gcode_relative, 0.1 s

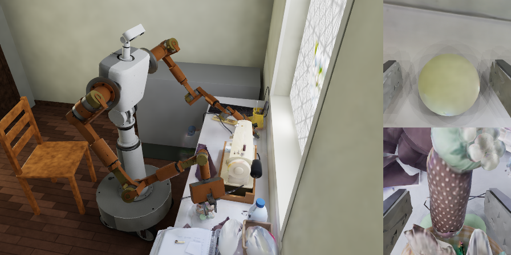R 573 -382 82, 26 -32 -91, -78 -63 0, 43. L 672 401 23, 67 23 -71, 34 -94 1, 52. Camera 791 -1241 1163, -28 78 -56, 94 34 0

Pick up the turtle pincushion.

T1 G91 G1 X0.0 Y0.2 Z1.0 A0.0 B0.0 C0.0 S42.8
